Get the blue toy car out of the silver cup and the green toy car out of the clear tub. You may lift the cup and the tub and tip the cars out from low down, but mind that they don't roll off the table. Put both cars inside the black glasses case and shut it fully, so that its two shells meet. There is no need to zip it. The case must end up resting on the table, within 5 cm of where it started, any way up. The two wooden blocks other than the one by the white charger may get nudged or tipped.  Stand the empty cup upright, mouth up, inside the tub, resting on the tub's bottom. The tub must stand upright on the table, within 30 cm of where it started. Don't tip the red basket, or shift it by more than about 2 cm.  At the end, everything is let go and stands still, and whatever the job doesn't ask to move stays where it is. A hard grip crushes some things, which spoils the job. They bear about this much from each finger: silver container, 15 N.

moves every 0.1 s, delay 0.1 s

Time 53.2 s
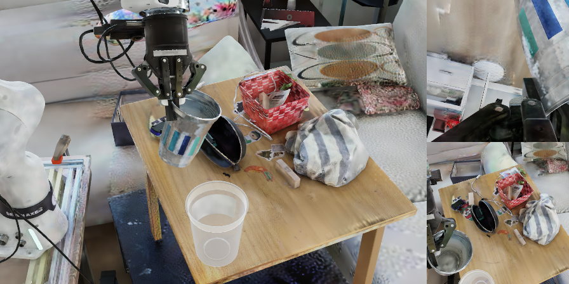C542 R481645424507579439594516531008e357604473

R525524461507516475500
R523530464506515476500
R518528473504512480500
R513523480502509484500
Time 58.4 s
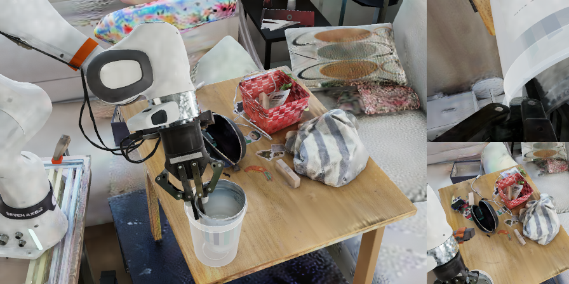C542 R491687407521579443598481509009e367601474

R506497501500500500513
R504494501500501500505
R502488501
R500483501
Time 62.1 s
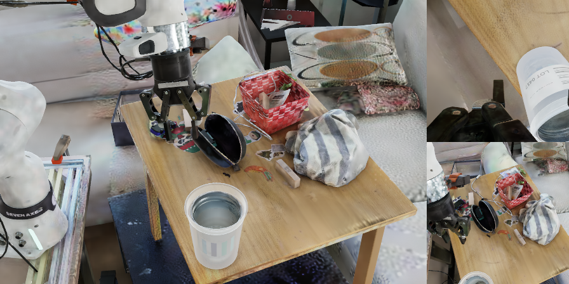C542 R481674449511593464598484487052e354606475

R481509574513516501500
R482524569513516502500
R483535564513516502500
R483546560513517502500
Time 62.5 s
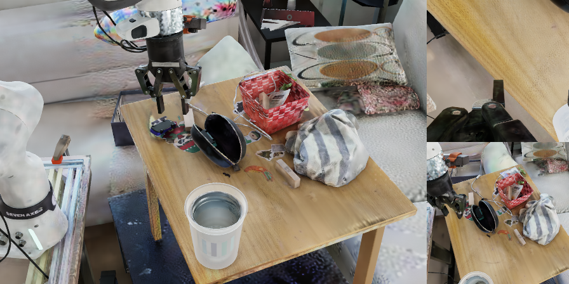C542 R475678473506597478595488473052e352607475

R484554558513517502500
R487556556513516501500
R489555554513515501500
R493545542510513500500
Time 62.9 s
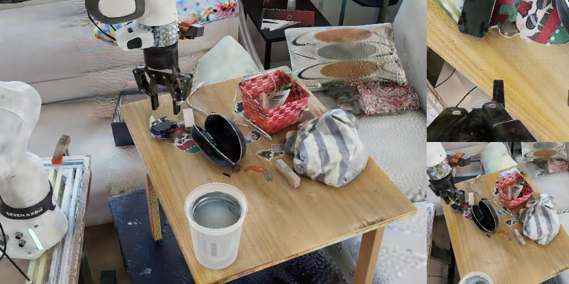C542 R469692491501600492591496459052e352607475

R496534532507511500500
R500521518503509500500
R503511510501507499500
R505506505500505499500
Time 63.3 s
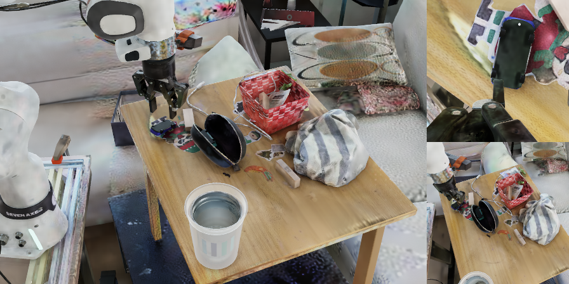C542 R467702500500600500588500453052e353606474

R506504503500504499500
R505504503500504499500
R505504503500504499500
R504504502500503499500
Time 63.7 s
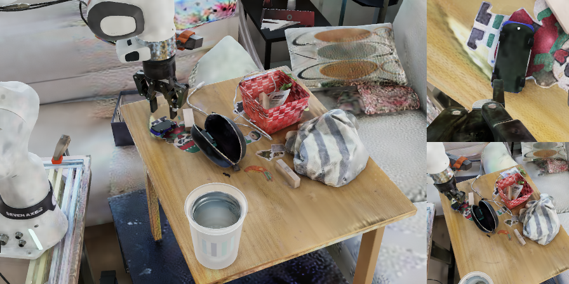C542 R467702501500600501587500452052e353606474

R503503501
R502501500
hold
hold
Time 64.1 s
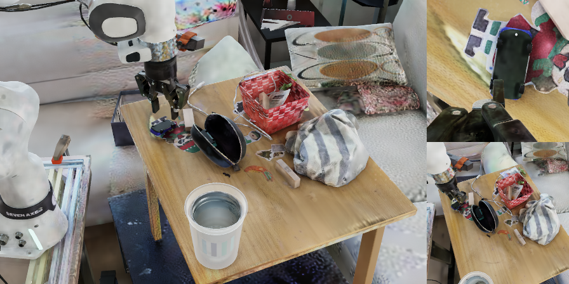C542 R468703501501600501586500450052e354606474

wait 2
R498501502499503500500
R496503506499506501500
R494509509499510501500
R492515511499512501500
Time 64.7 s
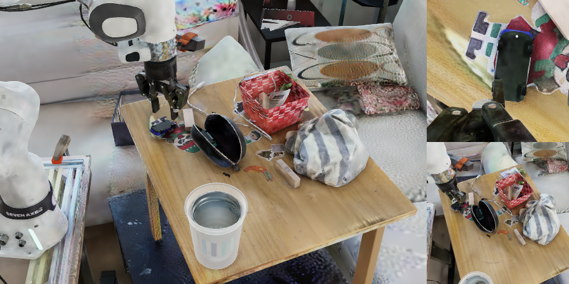C542 R467704502501600500584500446052e354606475

R493521508500509501500
R495526504500507500500
R498527501500504500500
R499527499
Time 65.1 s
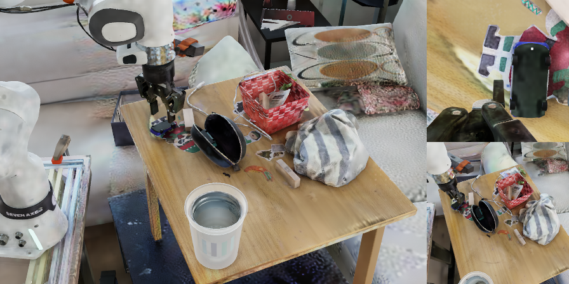C542 R466709505500600500579500439052e355606476

R499522499
R500517499
R500510500
R500505500
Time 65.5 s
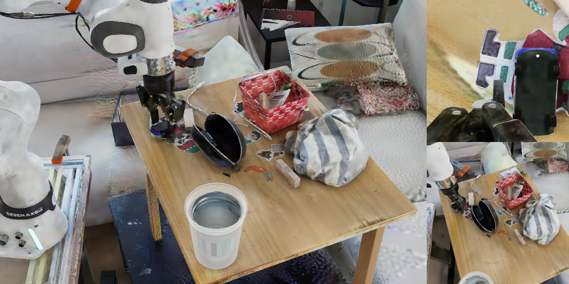C542 R465715505500600500578500438052e357605476

hold
hold
R500501501500500500460
R499501501500500500460
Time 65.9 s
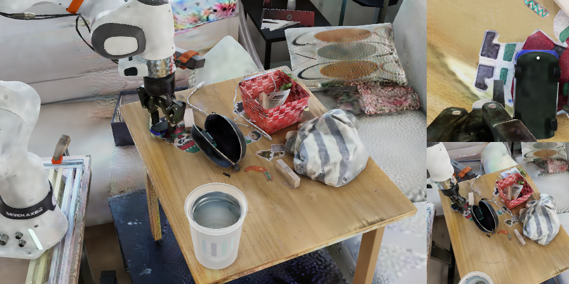C542 R466716505500600500578500438050e358605476

R499501500500500500460
R499501500500500500461
R500500500500500500469
R500500500500500500470
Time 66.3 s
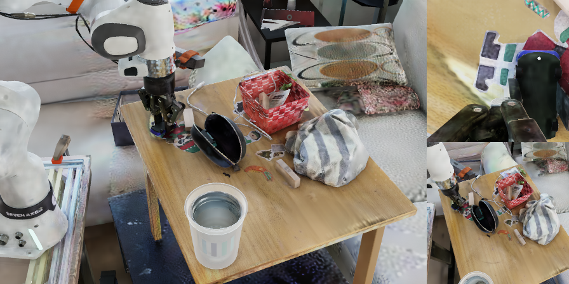C542 R466716505500600500578500438030e358605476

R500500500500500500470
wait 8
R500493500500499500490
R500486500
R503467497500491499490
R507448495500484498490
R514433487499471497490
R519425481499461496490
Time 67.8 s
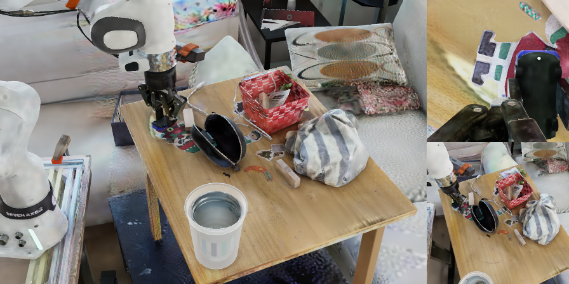C542 R468710505502600500583498444030e356605476

R529435471498454496490
R537448464498451496490
R547465456498449497490
R553478452498448498490
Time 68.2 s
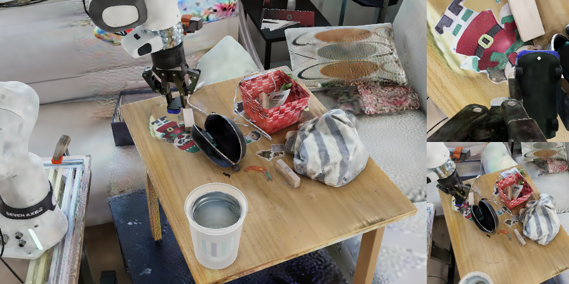C542 R477692497510599502598490483030e355605472

R558485453498449498490
R562489455498451497490
R553492464498460498490
R542493473498468498490
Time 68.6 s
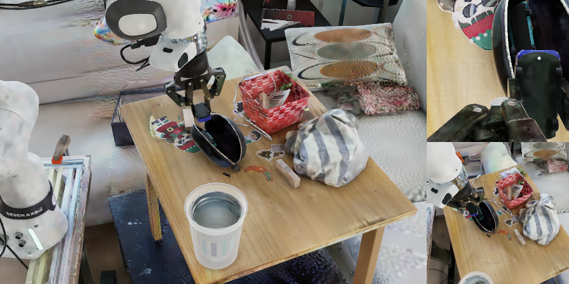C542 R492687483513599506594486530030e365602468

R527494485498479499490
R515494493498487500490
R507493496497492500490
R504493497497494500490
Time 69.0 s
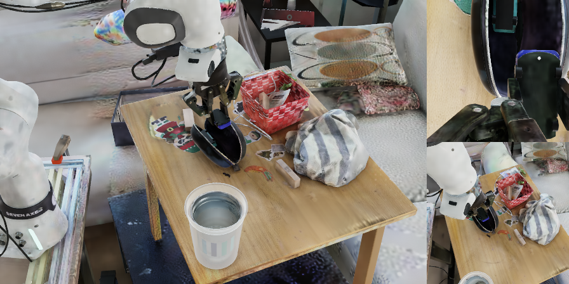C542 R500687478513599509587484547030e373600466

R502493495498495500490
R502494495498496500490
R501495495499497501490
R500497496
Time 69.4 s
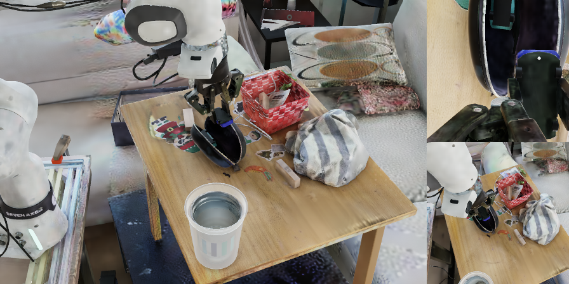C542 R501686478514599508585484550030e374600465

R498499498
hold
hold
hold
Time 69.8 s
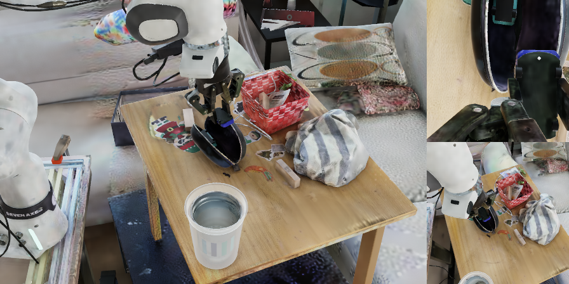C542 R501686477513599508585485551030e374600465

hold
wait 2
R501505500
R501510500
R503523501500501499490
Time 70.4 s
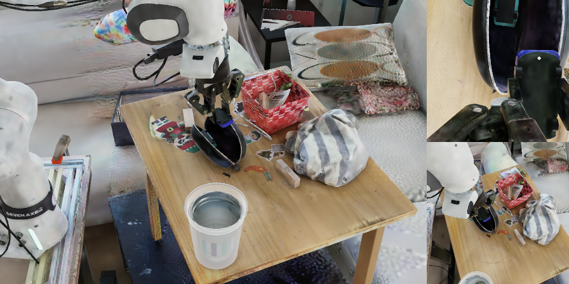C542 R501686477512599508585486551030e375600465

R505535501
R506542502500502497490
R506545503500502497490
R505540504500502497490
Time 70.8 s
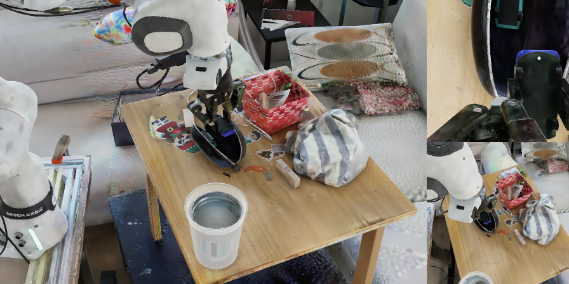C542 R502694477511599508585487551030e378599465

R505534504500502497490
R504528504500502497490
R504524504500502497490
R503519504500502497490
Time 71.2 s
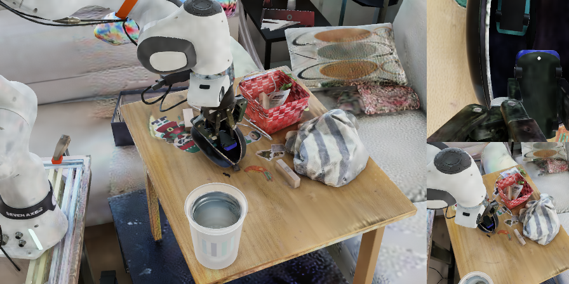C542 R503704477511599507585487551030e383599465

R502515504501502497490
R502510503501502497490
R501506503501502497490
R501504503501502497490
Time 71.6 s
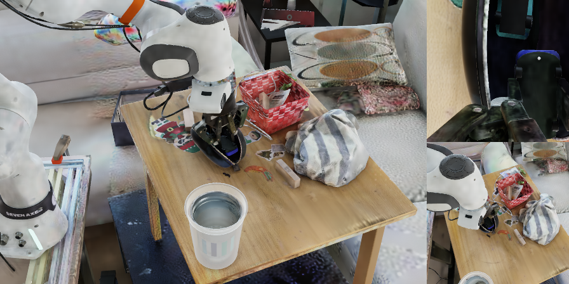C542 R504708478511599507585487551030e385599465

R500503503501502497490
R500503503501502497490
R500503503501502497490
R499502503501502497490
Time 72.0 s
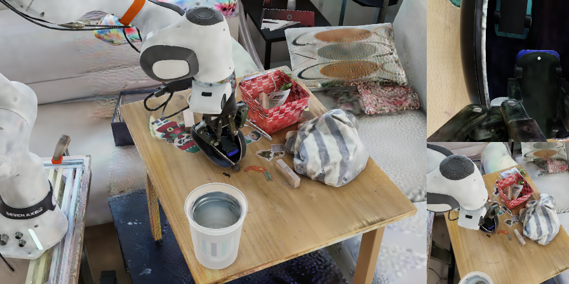C542 R504708478511599507585487551030e385599465

R499501503
R498499502
R498498500
R498497499
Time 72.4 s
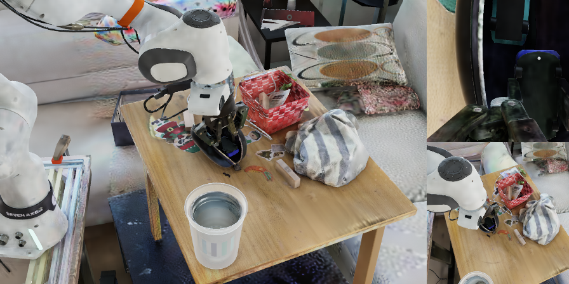C542 R504709479513599508585485550030e385599465

R499497498
R499498498
hold
hold
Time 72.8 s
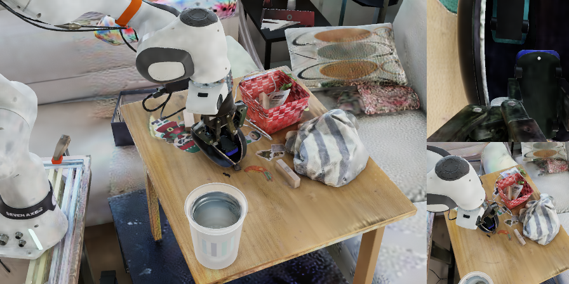C542 R504708478514599508586484549030e384599465

hold
hold
R500501500500499501514
R500501500500499501505
R500501500500499501505
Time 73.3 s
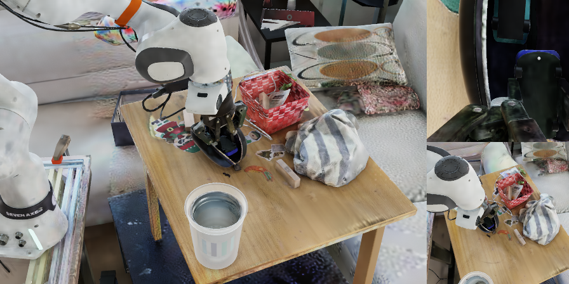C542 R504708478514599508586484549033e384599466

hold
hold
hold
hold
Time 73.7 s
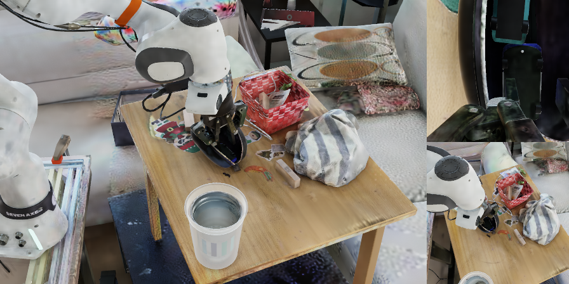C542 R504708478514599508586484549034e384599466

hold
hold
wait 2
R501494500
R501488499
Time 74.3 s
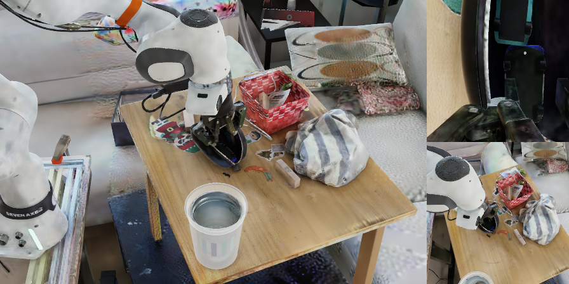C542 R503709478513599508585485550034e384599466

R499475498
R497464496
R496457494499501500500
R496455492
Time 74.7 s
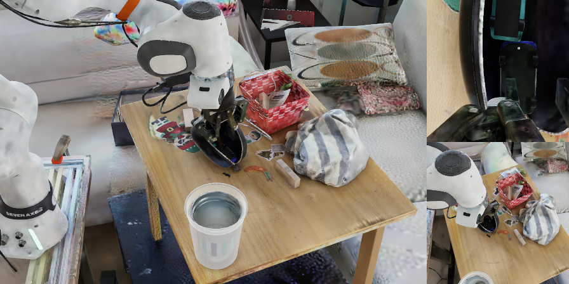C542 R504703478512599508585486550034e383599466

R498465491498501500500
R499477491
R500488491
R500495492
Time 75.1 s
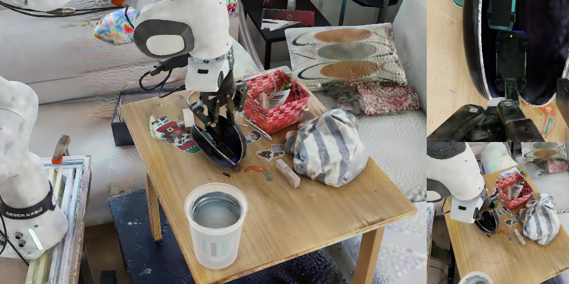C542 R503694478512599508586486550034e379599466

R500498493498500501540
R500498493498500500540
R500498494498500500540
R501498495498500500540
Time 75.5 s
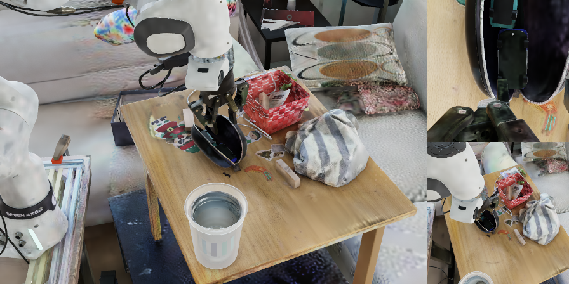C542 R503693477511599508586486550050e379599466

R500499496499500500533
R500499498499500500524
R500500500500501500515
R500500501500501500507
